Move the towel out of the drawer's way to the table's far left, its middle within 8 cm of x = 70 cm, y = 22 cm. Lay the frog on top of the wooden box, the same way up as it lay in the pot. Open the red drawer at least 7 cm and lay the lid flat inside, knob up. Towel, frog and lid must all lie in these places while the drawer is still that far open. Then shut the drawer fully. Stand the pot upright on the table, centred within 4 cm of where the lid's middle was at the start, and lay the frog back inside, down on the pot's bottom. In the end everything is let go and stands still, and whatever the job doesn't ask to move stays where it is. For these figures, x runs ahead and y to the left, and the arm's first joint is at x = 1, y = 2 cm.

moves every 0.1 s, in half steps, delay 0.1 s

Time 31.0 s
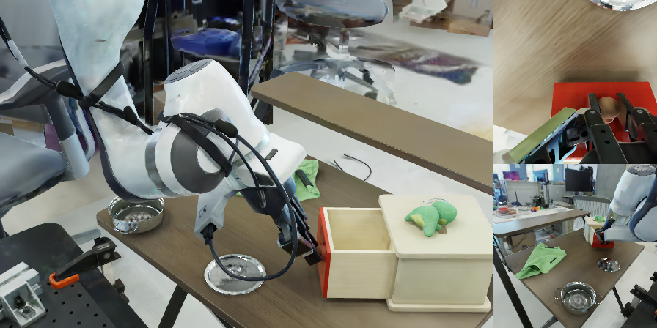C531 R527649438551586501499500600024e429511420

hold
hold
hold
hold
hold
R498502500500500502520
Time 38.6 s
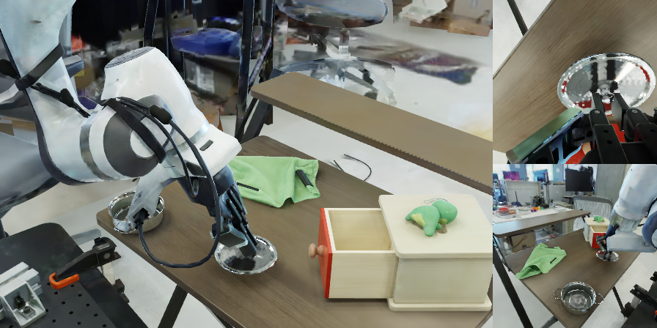C531 R505645441542591499503500600017e418502416

R601372479500494540490
R611392484502492538490
R612428492502490536490
R610464500500490534490
R595492509498492530490
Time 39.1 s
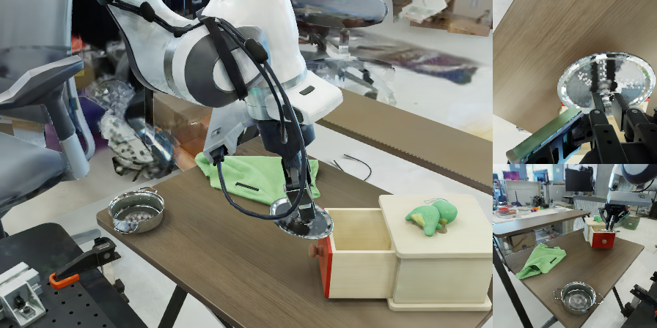C531 R528627437521598501504498600017e434491396

R585508516497492526490
R561518517497492520490
R543520516497492514490
R523514513497492510490
R507508510498492508490
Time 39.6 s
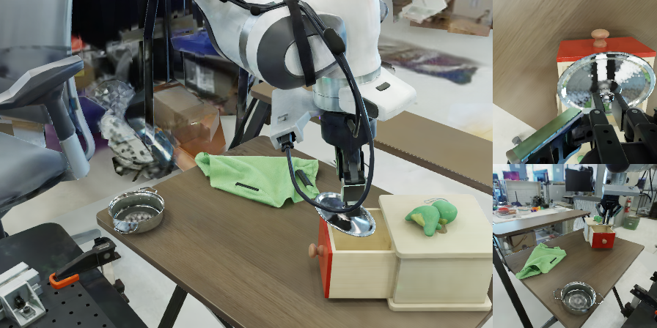C531 R541628438512599501503499600017e443497395

R498500508498492508490
R494496504498494506490
R492494500498494506490
R492496500498494506490
R492496500498494506490
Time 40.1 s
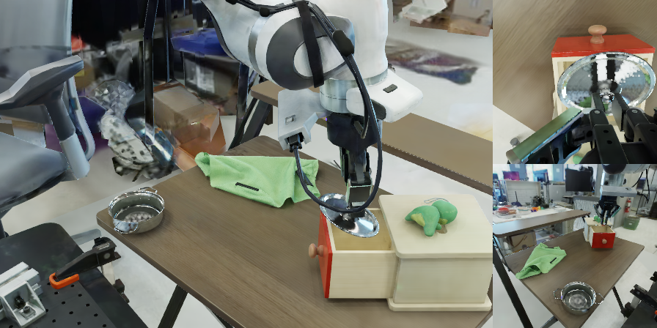C531 R541628439511599500502499600017e445499396

R496496500
R498498498
hold
hold
hold
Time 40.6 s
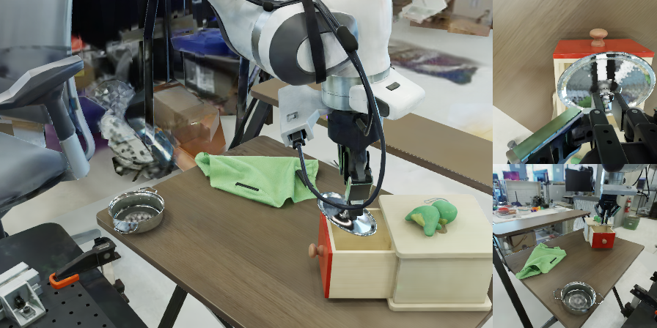C531 R540628438509600500500500600017e445499396

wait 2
R502510502
R504520502
R512530501
R520536501
R530534502
R536530504
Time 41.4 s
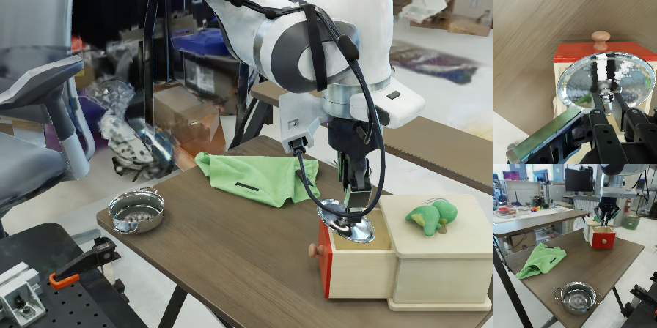C531 R540631438507600500500500600017e446501397

R540526506
R540524506
R536528506
R530532506
R522536505
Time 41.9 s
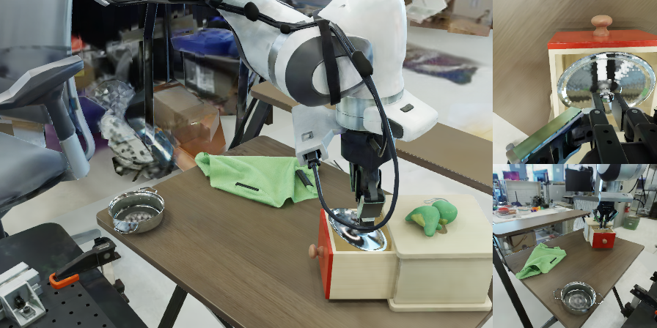C531 R545635438507600500500500600017e450506398

R518538505
R516542505502500492490
R516544505501500488490
R516548505501498484490
R512552503501500482490
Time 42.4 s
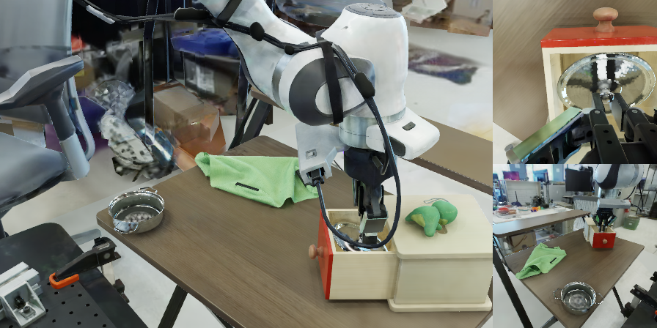C531 R547643438509600500500500600017e453511400

R508546504501500482490
R504538502501500484490
R502522502501502488490
R500508502499502490490
R500500502500502492490
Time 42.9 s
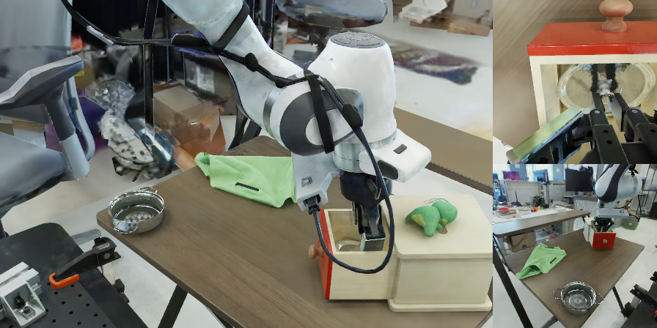C531 R548650438515599500498500600017e454514401

R500496502500502494490
R500496502500502494490
R500496502500502494490
R498498500500502494490
R496498498
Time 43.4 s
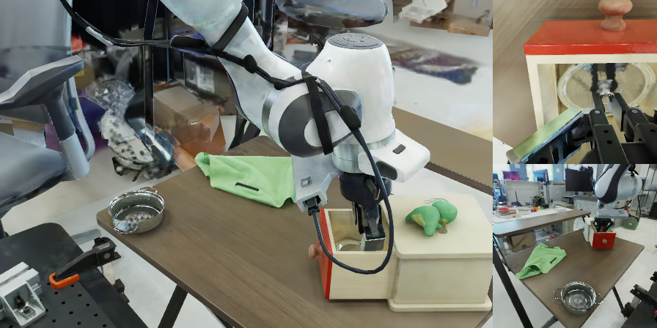C531 R549650439516599501498499600017e454515402

R496496496
R498496496
R500494496
R500494496
R500494496
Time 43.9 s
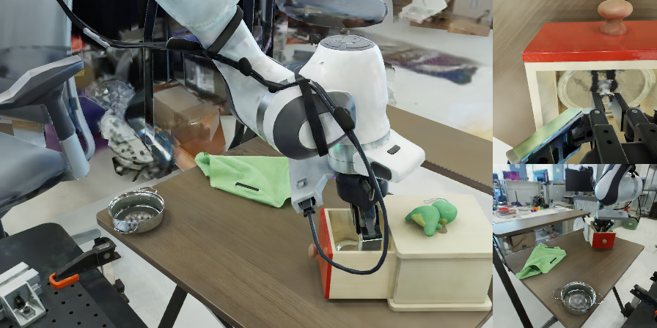C531 R548651439518598500499500600017e454515403

R500496498
R498496498
hold
hold
hold
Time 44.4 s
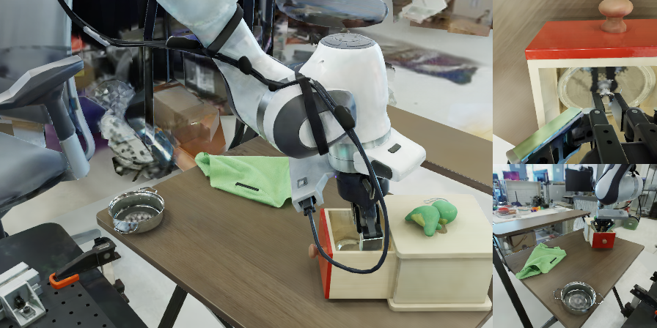C531 R548650439518598501500500600017e453514403

R498500500500500500514
R500500500500500500509
R500500500500500500509
hold
hold
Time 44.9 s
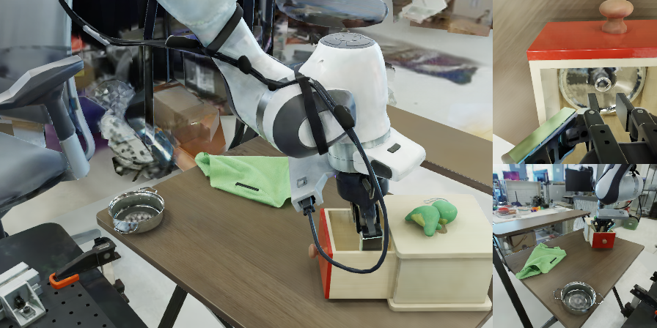C531 R548650439518598501499500600025e453513402

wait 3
R498488500
R494476500
R488438501500500496500
R480406499500500492500
R466388498499500490500
R452382499499500490500
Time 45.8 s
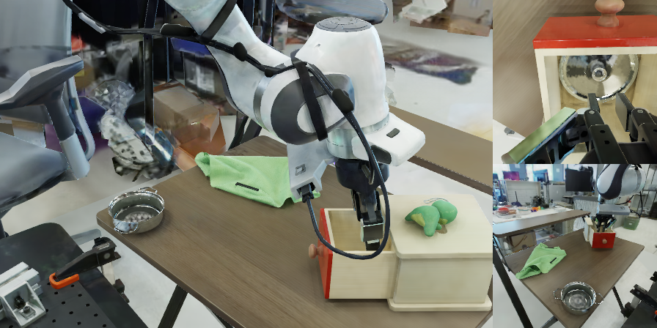C531 R548640439521598501499500600025e449507401

R418410496499500490475
R392442494499500490475
R365474491501500490478
R351492490501500488489
R369520489501500490500
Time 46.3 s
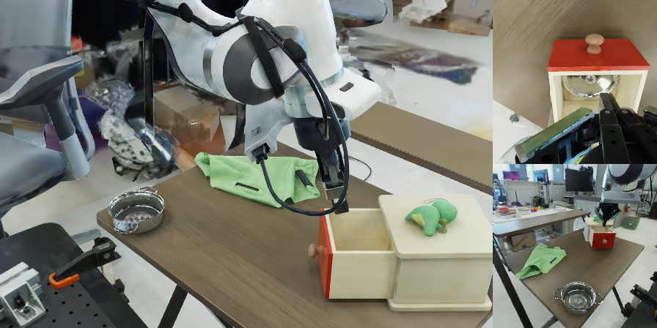C531 R530629440527596500499500600000e436495399

R393538490502500492500
R437572491502500494500
R478598491
R510602495
R530604500
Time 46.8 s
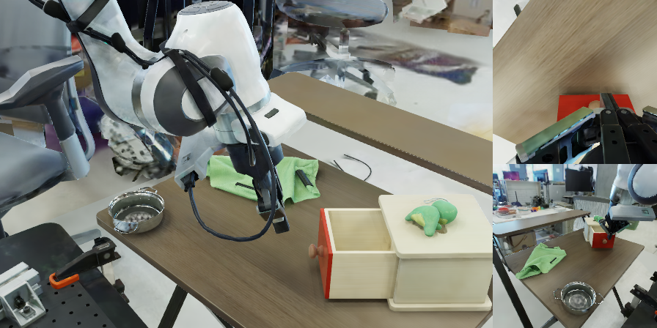C531 R514640438529596501498500600000e431494402

R562576507
R595550513
R623526518
R637512517
R635512513
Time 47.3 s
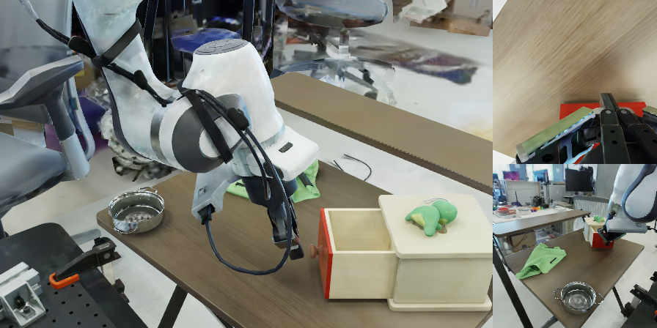C531 R524648437531595501500499600000e439502406

R631512513
R611516514
R593518515
R573520514
R561522515
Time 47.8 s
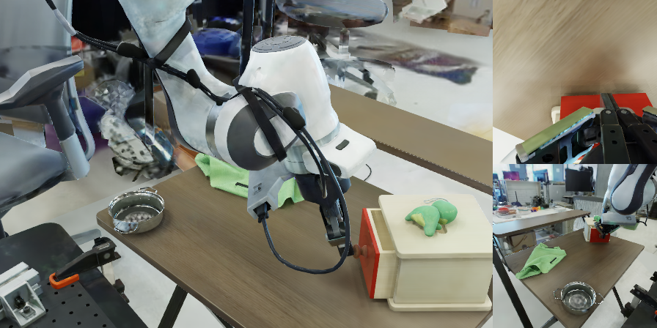C531 R541647437532595501501499600000e447507403

R553520513
R549520511
R539518510
R531518510
R524518509
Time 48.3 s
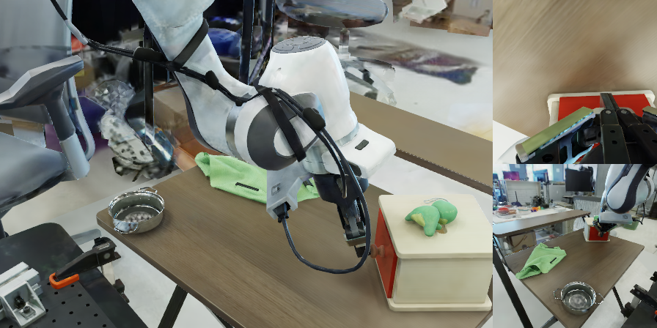C531 R546647438532595501501499600000e450510403

R520518509
R518518509
R518516509
R518514507
R514510507
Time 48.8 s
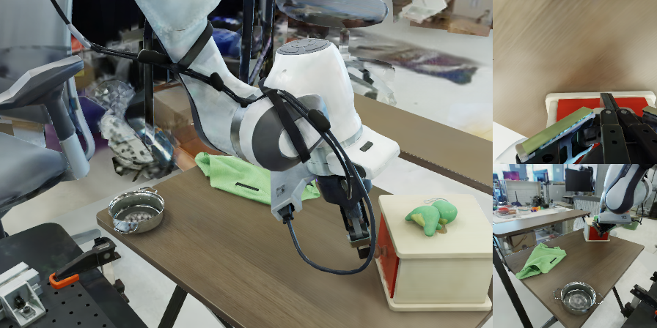C531 R547649438531595500499500600000e450511403

R510504505
R504500504
R502496502
R500494500
R498494500
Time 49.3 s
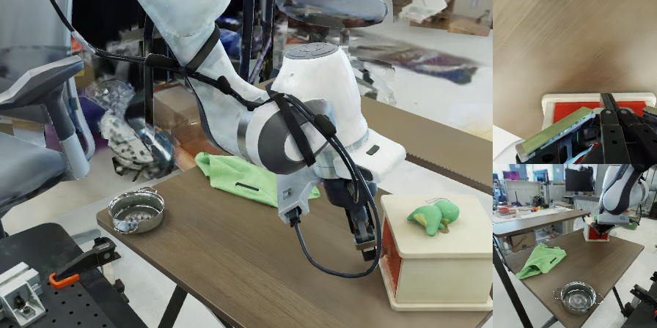C531 R549650439531595501499500600000e452513404

R498496500
R498496500
R498496500
R498496500
R498496498
R498496498
R498496500
R498496498
R498496500
R498496500
R498496498
R498496498
R498498498
R496500498
R496500498
R496500496
R486494497500498502534
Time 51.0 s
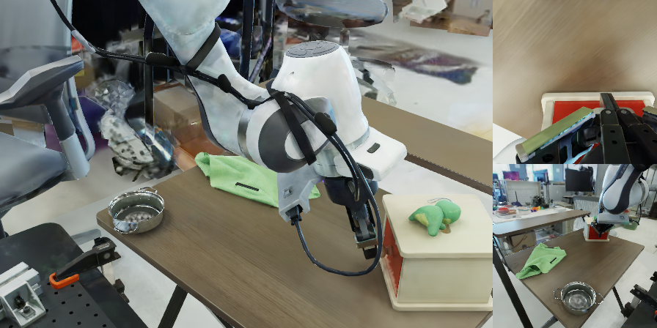C531 R549650439531595501499499600000e451512403

R476488497498496502534
R444476505498488506530
R412466511496482508521
R373470527495474512511
R344474540493470514500
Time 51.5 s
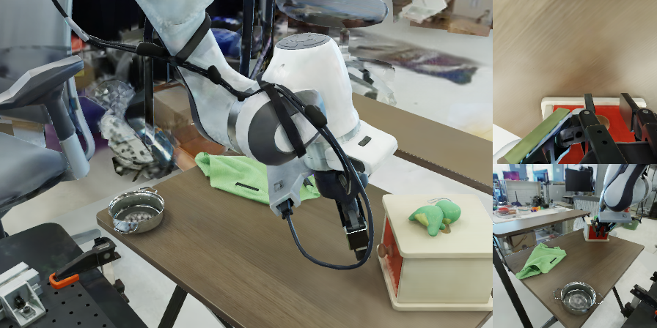C531 R541646441529596502493500600035e447508403

R326482547493466516500
R320486547493464518500
R322488545491464518500
R330488541491464517500
R334486541491464517500
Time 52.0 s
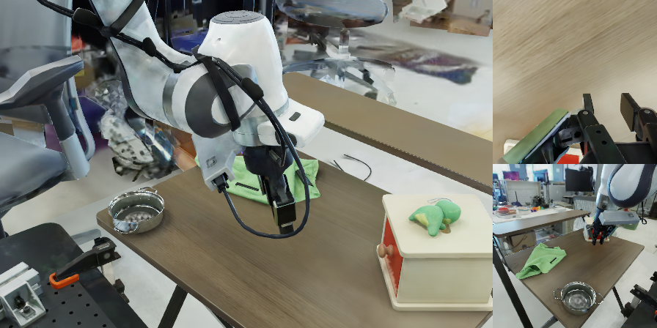C531 R509644453518598504473501596035e437498402

R334486543491464515500
R336486543491464515500
R338488545491464515500
R350488542493466514500
R362490539493468512500
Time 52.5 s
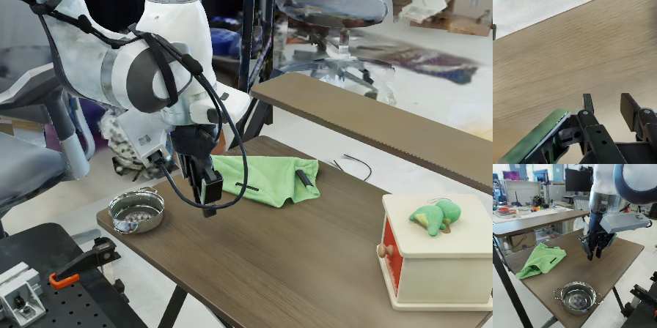C531 R477643463506600503453500588035e428492402

R389490530495474510500
R409492523494478508500
R439494515494484506500
R458494508496488504500
R480496503496492502500
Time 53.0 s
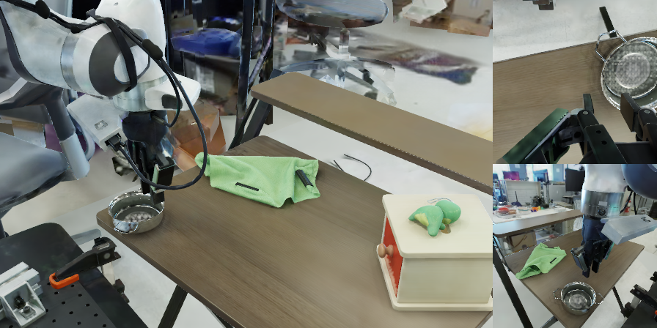C531 R459642469500600502442499581035e424490401

R492498500
hold
hold
hold
R500512498
R502528500
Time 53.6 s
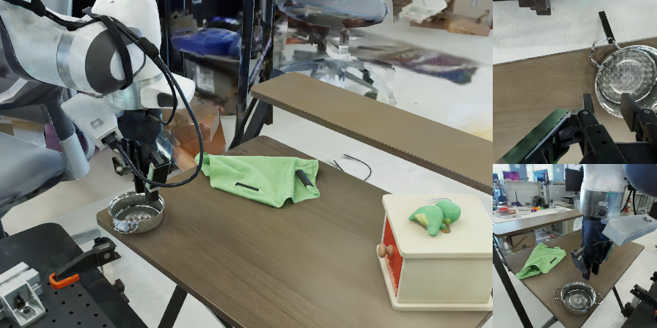C531 R458642469500600501441499580035e423490402

R502554500
R504578502
R506586506
R511582511
R513566517
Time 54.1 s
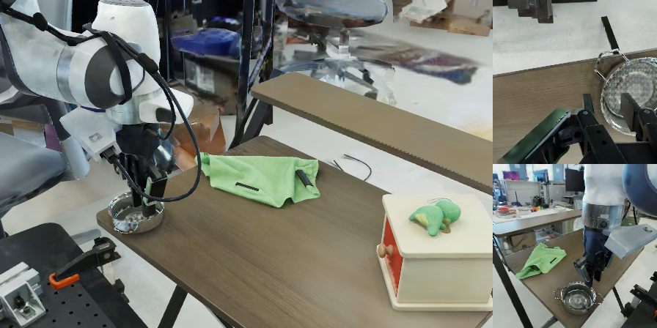C531 R457650466499600499440500580035e425493405

R515552519
R517540521
R517532519
R517526519
R515522517
